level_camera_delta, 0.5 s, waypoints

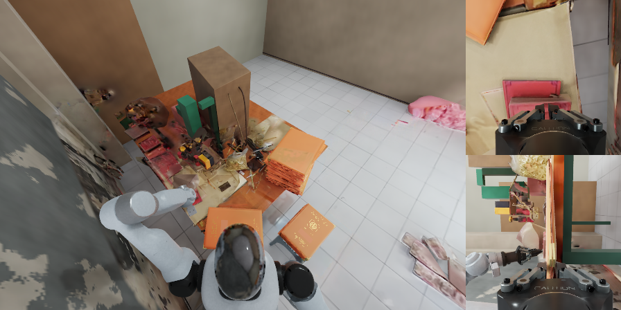R 84 1108 198, -72 -1 70, -1 100 0, 14. L -317 1069 471, -20 92 35, -87 0 -49, 8. Camera 1111, -3 79 62, 100 3 0

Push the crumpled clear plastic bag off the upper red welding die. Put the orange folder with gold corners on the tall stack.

R500500500500500500486 L493499512503500501499
